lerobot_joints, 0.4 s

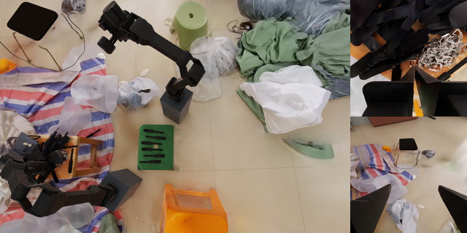R joints 1 68 74 -43 0 -1, 351 -306 292, 80 1 -60, 2 -100 2, 86. L joints 9 105 68 -55 -1 25, 305 361 23, -3 0 -100, -28 -96 1, 0. Camera -184 -12 990, 12 -19 -97, -84 -55 0
{"right_j1.pos": 0.7, "right_j2.pos": 68.5, "right_j3.pos": 74.4, "right_j4.pos": -43.3, "right_j5.pos": 0.2, "right_j6.pos": -1.1, "right_grip.pos": 100, "left_j1.pos": 9.0, "left_j2.pos": 104.7, "left_j3.pos": 67.8, "left_j4.pos": -55.1, "left_j5.pos": -0.7, "left_j6.pos": 25.3, "left_grip.pos": 0}

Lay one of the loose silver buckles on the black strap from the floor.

{"right_j1.pos": 0.7, "right_j2.pos": 68.5, "right_j3.pos": 74.4, "right_j4.pos": -43.3, "right_j5.pos": 0.2, "right_j6.pos": -1.1, "right_grip.pos": 100, "left_j1.pos": 8.9, "left_j2.pos": 105.6, "left_j3.pos": 67.3, "left_j4.pos": -53.8, "left_j5.pos": -0.8, "left_j6.pos": 25.1, "left_grip.pos": 0}
